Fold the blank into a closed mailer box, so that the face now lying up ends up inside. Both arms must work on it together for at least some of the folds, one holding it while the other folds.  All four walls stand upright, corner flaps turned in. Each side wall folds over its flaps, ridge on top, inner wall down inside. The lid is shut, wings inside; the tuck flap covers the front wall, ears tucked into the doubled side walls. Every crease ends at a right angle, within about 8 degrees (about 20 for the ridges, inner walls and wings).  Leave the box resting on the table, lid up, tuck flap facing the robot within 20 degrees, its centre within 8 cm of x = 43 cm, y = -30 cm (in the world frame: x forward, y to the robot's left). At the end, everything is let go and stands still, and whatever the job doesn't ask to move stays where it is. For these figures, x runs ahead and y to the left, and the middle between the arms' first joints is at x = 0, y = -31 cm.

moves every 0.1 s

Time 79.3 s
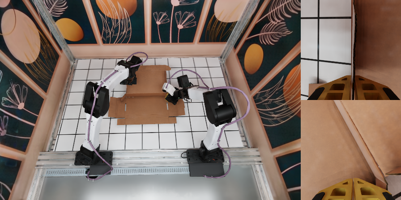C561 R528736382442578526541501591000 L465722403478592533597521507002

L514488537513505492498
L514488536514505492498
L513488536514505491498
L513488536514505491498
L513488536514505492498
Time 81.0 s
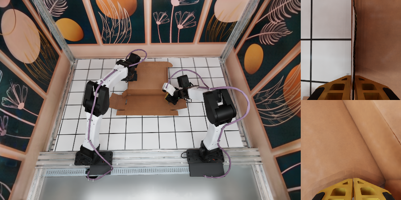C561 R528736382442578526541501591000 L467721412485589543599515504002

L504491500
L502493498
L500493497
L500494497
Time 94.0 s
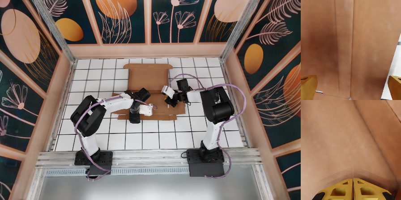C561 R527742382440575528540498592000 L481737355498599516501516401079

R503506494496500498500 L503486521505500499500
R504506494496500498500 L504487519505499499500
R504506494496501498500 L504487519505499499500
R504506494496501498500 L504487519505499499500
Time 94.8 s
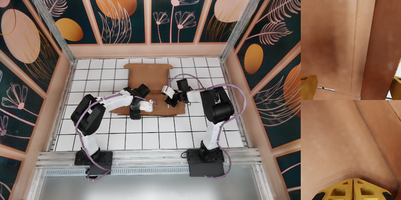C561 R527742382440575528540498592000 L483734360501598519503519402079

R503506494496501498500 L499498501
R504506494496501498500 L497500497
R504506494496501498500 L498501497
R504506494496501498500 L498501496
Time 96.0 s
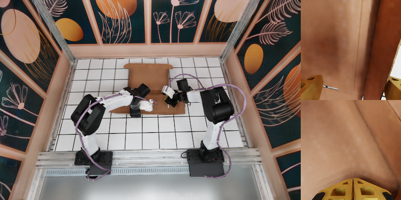C561 R527742382440575528540498592000 L481735360499598520502520402058

R504506494496501498500 L490512479492505500460
R504506494496501498500 L497505489487504499474
R504506494496501498500 L505497502483502497461
R504506494496501498500 L504500502477501497474
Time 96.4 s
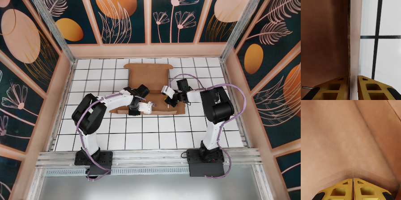C561 R527742382440575528540498592000 L480736357498599510497510401005

R504506494496501498500 L499504495480500498491
R504506494496501498500 L499505494488499498500
R504506494496501498500 L499505494493499497500
R504506494496501498500 L500505494494499497500
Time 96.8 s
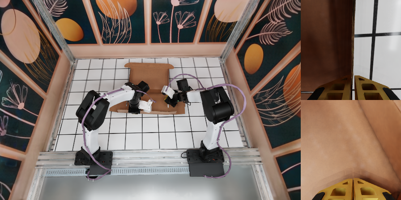C561 R527742382440575528540498592000 L480736358497600502496501400002

R504506494496501498500 L500505494494499497528
R504506494496501498500 L500505494494499497528
R504506494496501498500 L500504495495499498520
R504506494496501498500 L500502495496500499500
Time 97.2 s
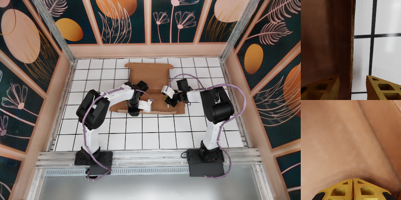C561 R527742382440575528540498592000 L480737357500600498497498400028

R504506494496501498500 L500500496
R504506494496501498500 L499500498
R504506494496501498500 L499481497504500501500
R504506494496501498500 L499463496509499500500
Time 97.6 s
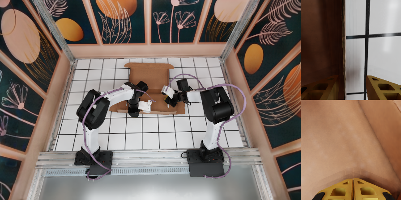C561 R527742382440575528540498592000 L480737356500600495497495400029

R504506494496501498500 L498457497510491497500
R504506494496501498500 L498455500511483494500
R504506494496501498500 L491467503506472492500
R504506494496501498500 L485480504500464490500
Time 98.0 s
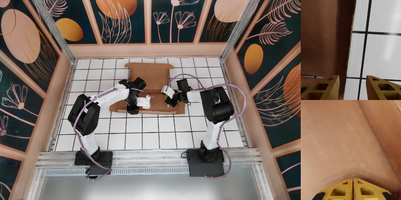C561 R527742382440575528540498592000 L480726356507600502512502401029

R504506494496501498500 L475487506496458488471
R504506494496501498500 L471489509495455486471
R504506494496501498500 L471487513496455484488
R504506494496501498500 L473486516498456482500
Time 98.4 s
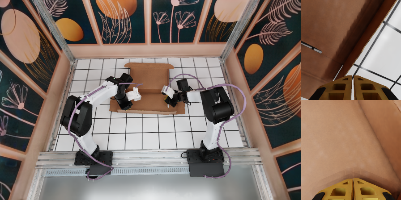C561 R527742382440575528540498592000 L468724359516599499553491415000

R504506494496501498500 L474487521499457482500
R504506494496501498500 L475488525499457482500
R504506494496501498500 L478489530500457482500
R504506494496501498500 L479490532500457482500
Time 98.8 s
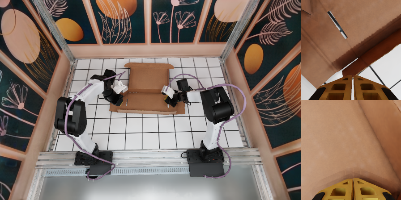C561 R527742382440575528540498592000 L457723365530595503582477447000

R504506494496501498500 L483490534500458482500
R504506494496501498500 L487491536500458482500
R504506494496501498500 L495494541500462484500
R504506494496501498500 L500497546500466486500
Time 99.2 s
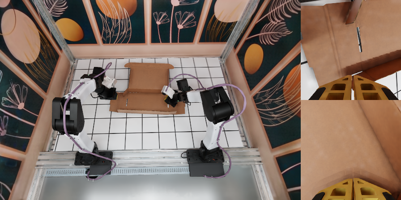C561 R527742382440575528540498592000 L451722374539591513591463484000

R504506494496501498500 L506506561501477490500
R504506494496501498500 L508508579504486493500
R504506494496501498500 L511517570507492496500
R504506494496501498500 L513526549508495497500
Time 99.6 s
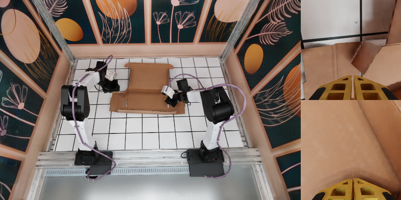C561 R527742382440575528540498592000 L452729391542589516591458498000

R504506494496501498500 L514528524507496498500
R504506494496501498500 L516527518507498498500
R504506494496501498500 L513519513506498499500
R504506494496501498500 L511511510506499499500
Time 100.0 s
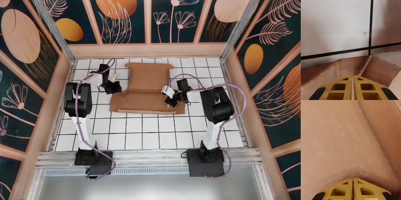C561 R527742382440575528540498592000 L454736394542589517590457500000

R504506494496501498500 L508503509506499499500
R504506494496501498500 L507501508505499500500
R504506494496501498500 L507501507505499500500
R504506494496501498500 L507501506504500500500
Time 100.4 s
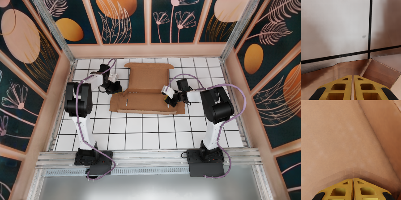C561 R527742382440575528540498592000 L455737395543588519590456500000

R504506494496501498500 L506500505504500500500
R504506494496501498500 L503499505503500500500
R504506494496501498500 L500499504
R504506494496501498500 L499499502
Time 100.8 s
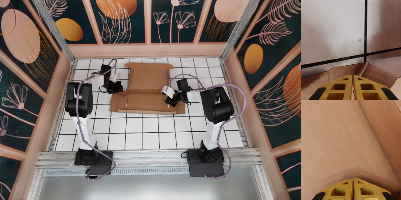C561 R527742382440575528540498592000 L456737396543588521590456499000

R504506494496501498500
R504506494496501498500
R504506494496501498500
R504506494496501498500 L502499497500501501500
R504506494496501498500 L506498494500502501500
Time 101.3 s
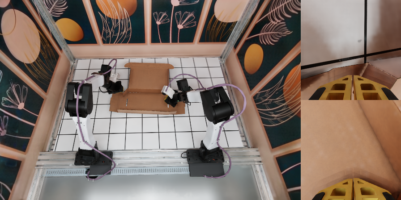C561 R527742382440575528540498592000 L456737396543588521590456498000

R504506494496501498500 L509498489
R504506494496501498500 L511497487
R504506494496501498500 L511494489
R504506494496501498500 L512488494504500500500
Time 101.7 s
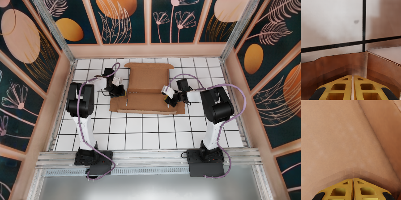C561 R527742382440575528540498592000 L460741390544588516590456498000

R504506494496501498500 L513484500506500500500
R504506494496501498500 L514484502505499500500
R504506494496501498500 L509486504505499500500
R504506494496501498500 L504487504504499501500
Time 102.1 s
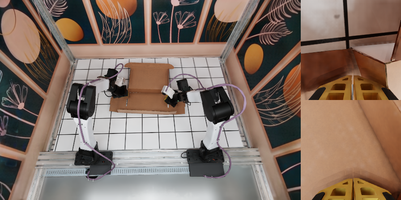C561 R527742382440575528540498592000 L464740389544588517590456497000

R504506494496501498500 L488482505504499501500
R504506494496501498500 L476475505504499501500
R504506494496501498500 L482464494505498497500
R504506494496501498500 L488456483506497494500
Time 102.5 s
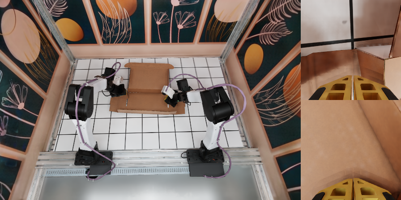C561 R527742382440575528540498592000 L461736389544587521590456498000

R504506494496501498500 L500452467507497490500
R504506494496501498500 L508452458508497486500
R504506494496501498500 L510459458508496484540
R504506494496501498500 L511464463509495483540
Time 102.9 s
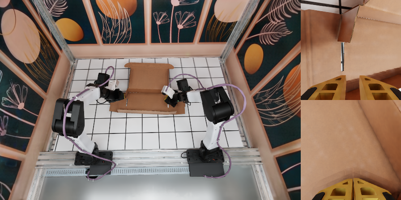C561 R527742382440575528540498592000 L460725374550582528585448499026

R504506494496501498500 L511472477508496486540
R504506494496501498500 L509478476508497488540
R504506494496501498500 L508482473508498489539
R504506494496501498500 L507485471507499490520
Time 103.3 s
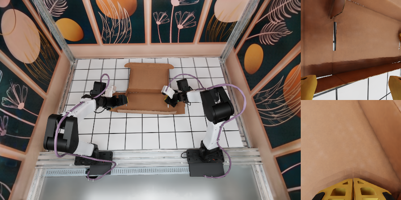C561 R527742382440575528540498592000 L461722363556576534580441501082

R504506494496501498500 L508486470506500492500
R504506494496501498500 L508489471505501494500
R504506494496501498500 L507493469504502496500
R504506494496501498500 L505501481504501497500
